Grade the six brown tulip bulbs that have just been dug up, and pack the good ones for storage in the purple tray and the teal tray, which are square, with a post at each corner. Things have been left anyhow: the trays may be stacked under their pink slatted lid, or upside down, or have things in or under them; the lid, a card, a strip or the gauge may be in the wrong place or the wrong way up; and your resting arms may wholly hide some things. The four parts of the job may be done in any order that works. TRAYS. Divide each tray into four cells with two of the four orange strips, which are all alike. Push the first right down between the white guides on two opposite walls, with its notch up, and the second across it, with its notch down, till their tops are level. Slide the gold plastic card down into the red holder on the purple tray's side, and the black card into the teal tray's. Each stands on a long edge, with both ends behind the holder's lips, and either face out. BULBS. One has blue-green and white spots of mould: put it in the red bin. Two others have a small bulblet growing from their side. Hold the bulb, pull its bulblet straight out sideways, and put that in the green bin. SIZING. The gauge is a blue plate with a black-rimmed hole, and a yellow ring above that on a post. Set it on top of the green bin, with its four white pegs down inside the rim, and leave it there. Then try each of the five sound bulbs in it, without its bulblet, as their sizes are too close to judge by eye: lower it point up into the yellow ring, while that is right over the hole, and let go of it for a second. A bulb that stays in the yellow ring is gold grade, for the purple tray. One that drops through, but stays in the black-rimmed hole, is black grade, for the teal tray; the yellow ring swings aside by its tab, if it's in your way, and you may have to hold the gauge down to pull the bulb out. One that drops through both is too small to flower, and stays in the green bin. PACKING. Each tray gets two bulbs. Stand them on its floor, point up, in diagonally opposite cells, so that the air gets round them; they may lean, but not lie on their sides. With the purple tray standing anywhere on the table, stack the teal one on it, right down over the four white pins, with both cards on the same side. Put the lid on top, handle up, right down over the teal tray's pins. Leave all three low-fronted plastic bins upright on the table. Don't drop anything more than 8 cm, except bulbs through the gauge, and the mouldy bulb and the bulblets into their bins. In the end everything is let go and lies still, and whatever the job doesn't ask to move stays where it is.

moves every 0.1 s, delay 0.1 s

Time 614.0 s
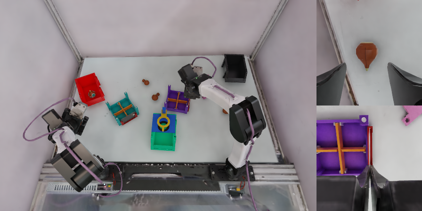C561 R537719384518584551597493477001 L389726350492568572587540472063

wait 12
R499502500
R499505501
R499506501
R500509500
R499512500
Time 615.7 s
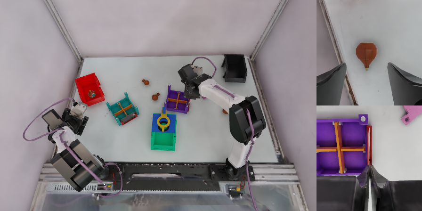C561 R537720384518584551597493477001 L389727350492569572587540472063

R500512499
R500513498
R499513497
R499514495
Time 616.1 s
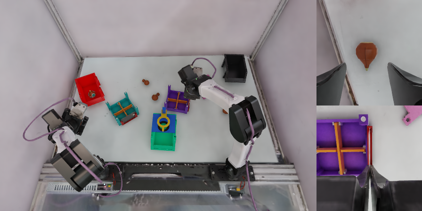C561 R537721384518584551597494477001 L389727350492569572587540472063

R499513494
R500512496
R499512497499500500500
R500513497497500501500
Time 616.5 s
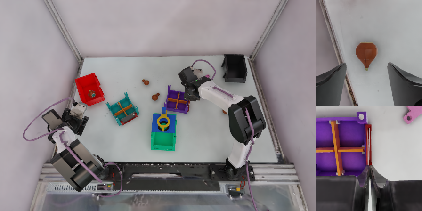C561 R538723383518584551597494477000 L389727350492569572588539472063

R500515498495500501500
R500517499492500501500
R499518500490499502500
R499516502489500502500
